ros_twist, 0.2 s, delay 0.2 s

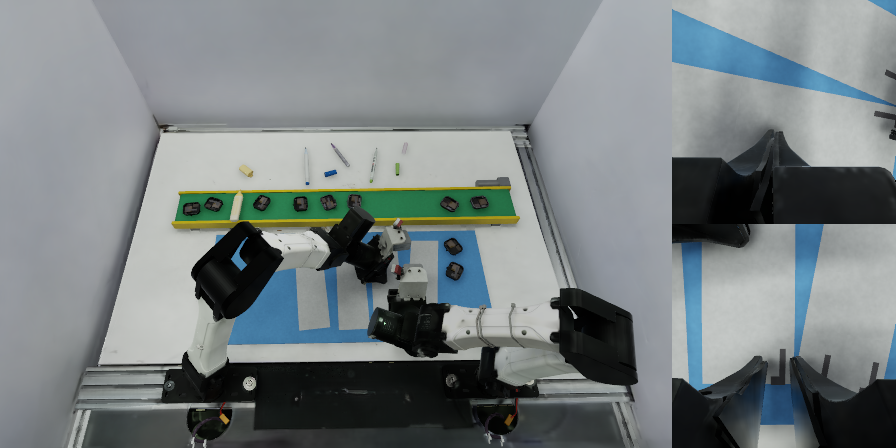R 148 -123 37, 71 -1 -71, -1 -100 0, 16. L 245 -93 22, -5 -76 -64, -95 -16 26, 0. Camera -162 26 962, 52 0 -86, -1 -100 -1

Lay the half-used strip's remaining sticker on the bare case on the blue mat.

right_twist: {linear: {x: -0.001, y: 0.000, z: -0.004}, angular: {x: 0.00, y: 0.00, z: 0.00}}
right_gripper: {position: 0.016}
left_twist: {linear: {x: 0.000, y: 0.000, z: 0.000}, angular: {x: 0.00, y: 0.00, z: 0.00}}
left_gripper: {position: 0.000}
